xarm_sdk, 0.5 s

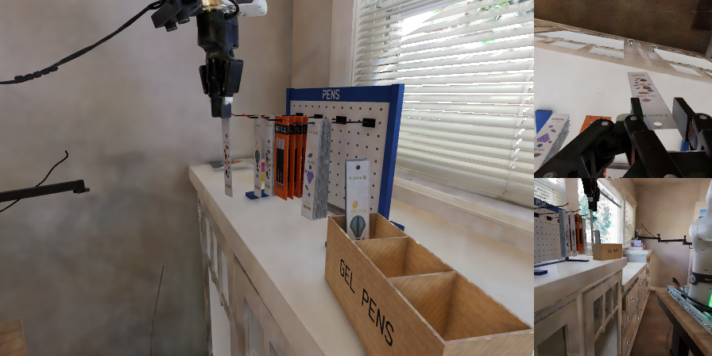R 491 20 244, -2 -2 -100, 15 99 -2, 33. Camera 163 -463 272, 66 70 -27, 73 -68 0
arm.set_servo_cartesian([491.1, 19.5, 244.3, -178.7, -1.1, 171.5])
arm.set_gripper_position(320)

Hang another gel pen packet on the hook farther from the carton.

arm.set_servo_cartesian([517.5, 21.8, 236.0, -179.7, -0.4, 168.1])
arm.set_gripper_position(180)
